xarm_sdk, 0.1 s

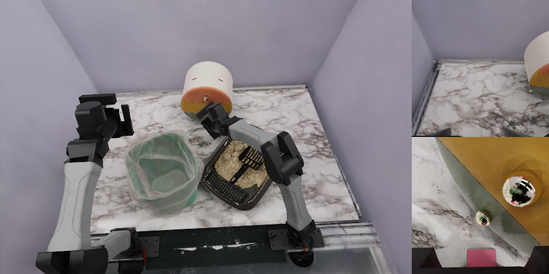R 480 -40 32, 61 26 -75, 61 -76 22, 36. L 352 308 293, 87 1 -49, 1 -100 0, 73. Camera -115 25 925, 54 -1 -84, -5 -100 -1
right.set_servo_cartesian([480.1, -40.1, 32.2, 163.5, -38.4, 49.0])
right.set_gripper_position(411)
left.set_servo_cartesian([352.1, 307.8, 293.0, -180.0, -60.8, 0.6])
left.set_gripper_position(843)

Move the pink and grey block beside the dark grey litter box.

right.set_servo_cartesian([466.1, -40.1, 60.0, 163.9, -37.5, 48.6])
right.set_gripper_position(259)
left.set_servo_cartesian([352.1, 307.8, 292.9, -179.9, -60.8, 0.6])
